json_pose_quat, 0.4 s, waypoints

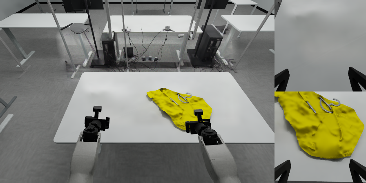R 590 -289 223, 77 -8 -63, 2 -99 16, 89. L 608 295 238, 80 8 -60, -1 -99 -14, 89. Base. Camera 159 62 959, 68 0 -73, 0 -100 0
{"right": {"position": [0.590, -0.289, 0.223], "rotation": [0.068, 0.901, 0.045, 0.426], "gripper": 0.089}, "left": {"position": [0.608, 0.295, 0.238], "rotation": [0.064, -0.892, 0.035, -0.445], "gripper": 0.089}, "base": [0.000, 0.000, 0.000]}

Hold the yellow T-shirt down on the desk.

{"base": [0.019, -0.002, 0.000]}
